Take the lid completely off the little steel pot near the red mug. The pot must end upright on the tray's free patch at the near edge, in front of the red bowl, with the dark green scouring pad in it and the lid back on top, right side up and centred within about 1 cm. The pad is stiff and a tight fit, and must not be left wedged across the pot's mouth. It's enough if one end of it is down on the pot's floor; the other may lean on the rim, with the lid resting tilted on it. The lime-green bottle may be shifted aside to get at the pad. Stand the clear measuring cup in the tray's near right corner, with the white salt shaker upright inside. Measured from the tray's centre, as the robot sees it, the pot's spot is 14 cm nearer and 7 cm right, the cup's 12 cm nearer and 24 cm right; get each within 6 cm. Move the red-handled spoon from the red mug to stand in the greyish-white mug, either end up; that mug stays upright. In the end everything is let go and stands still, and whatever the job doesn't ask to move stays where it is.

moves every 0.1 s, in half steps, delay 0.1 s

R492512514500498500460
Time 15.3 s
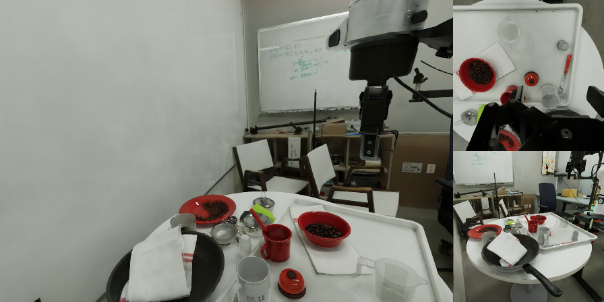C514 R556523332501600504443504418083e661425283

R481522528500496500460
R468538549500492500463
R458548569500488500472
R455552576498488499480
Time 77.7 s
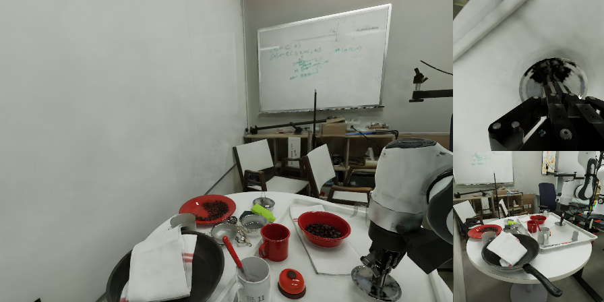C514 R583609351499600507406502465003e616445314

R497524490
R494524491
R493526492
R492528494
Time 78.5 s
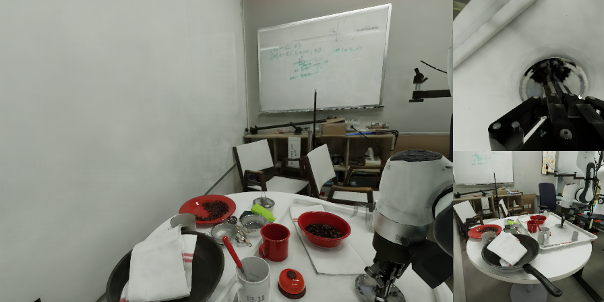C514 R585614349499600508406502466003e612449317

R486510499
R487510498
R487508498
R490508500
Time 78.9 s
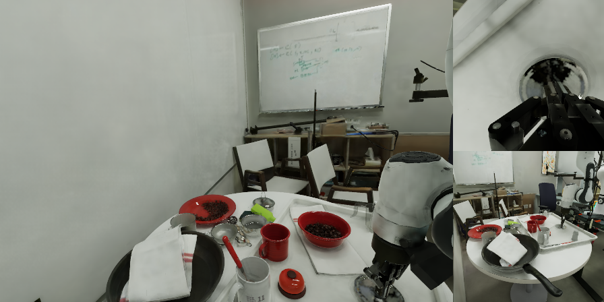C514 R584615349499600508406502467003e612450317

R494506501
R498504503
hold
hold
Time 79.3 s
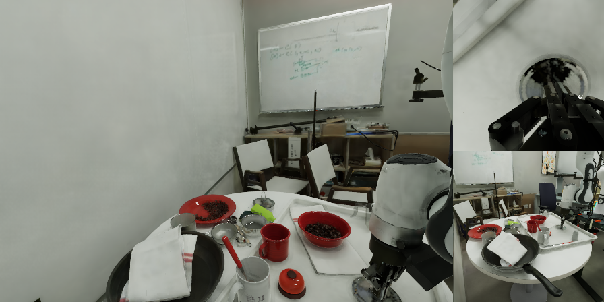C514 R583616349498600507405501468003e611451318

hold
hold
hold
R501498498500500500525
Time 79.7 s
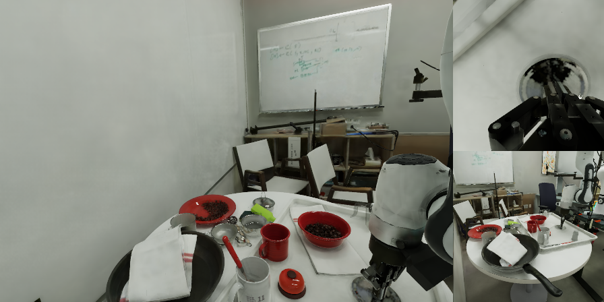C514 R583616349498600507406501467003e611451318

R501498498500500500525
R501498498500500500524
R501498498500500500515
R501498498500500500507
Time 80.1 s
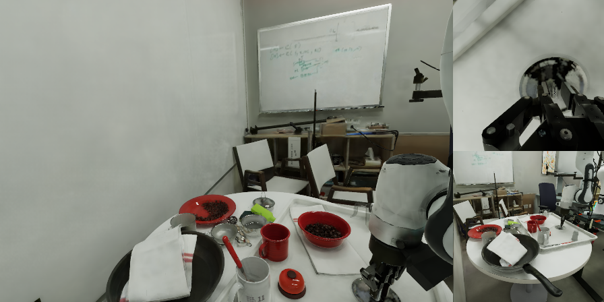C514 R583616349498600507406501467024e611451318

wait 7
R501478498
R501456498
R491422516
R481392531
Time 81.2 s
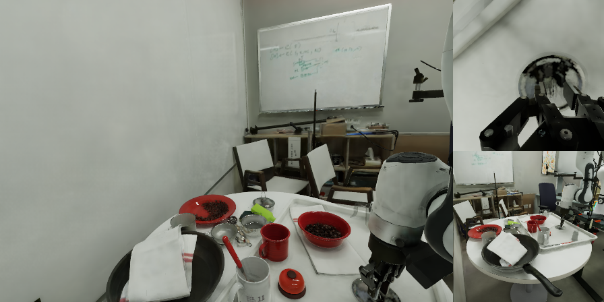C514 R582614350498600507406500467028e613450317

R471396548
R461408558
R455430566
R467458553
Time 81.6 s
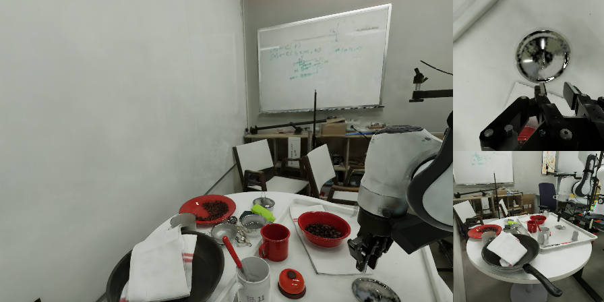C514 R577601357496600508405499467028e619442312

R467472557496498495500
R463476565496498495500
R455474576496498495500
R467480567499498494500
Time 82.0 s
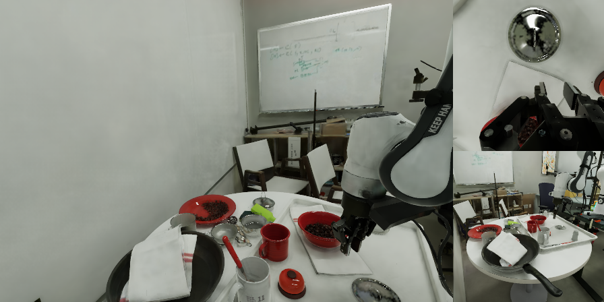C514 R571595364495600507405498468028e621440312

R466486572498498493500
R465494576498498493500
R456494587496498495500
R466500575496498495500
